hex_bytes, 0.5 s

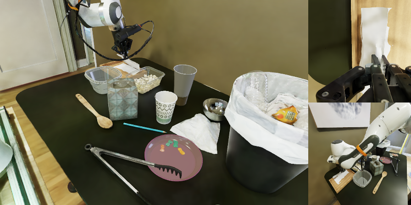R -144 410 1058, 20 97 16, -70 25 -67, 9. Camera 504, 3 57 82, 100 -5 0

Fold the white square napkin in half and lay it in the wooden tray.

7FF9C39166B77F0806FFF
